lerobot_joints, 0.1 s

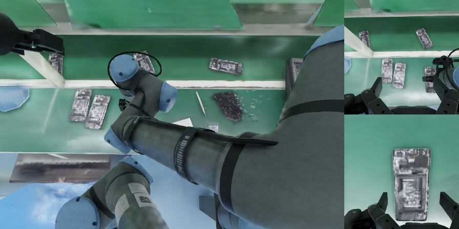R joints -31 -107 -115 -48 90 58, 379 132 46, 0 0 -100, 0 -100 0, 87. L joints -46 -54 -111 -83 71 40, 375 303 418, 47 2 -88, 1 -100 -2, 88. Camera 76 -4 749, 39 1 -92, 1 -100 -1
{"right_j1.pos": -31.5, "right_j2.pos": -107.0, "right_j3.pos": -115.2, "right_j4.pos": -47.8, "right_j5.pos": 90.0, "right_j6.pos": 57.7, "right_grip.pos": 99, "left_j1.pos": -45.8, "left_j2.pos": -53.7, "left_j3.pos": -110.9, "left_j4.pos": -83.5, "left_j5.pos": 71.4, "left_j6.pos": 39.8, "left_grip.pos": 100}

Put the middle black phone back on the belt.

{"right_j1.pos": -31.5, "right_j2.pos": -107.3, "right_j3.pos": -115.4, "right_j4.pos": -47.2, "right_j5.pos": 90.1, "right_j6.pos": 57.7, "right_grip.pos": 100, "left_j1.pos": -45.8, "left_j2.pos": -53.7, "left_j3.pos": -110.9, "left_j4.pos": -83.5, "left_j5.pos": 71.4, "left_j6.pos": 39.8, "left_grip.pos": 100}
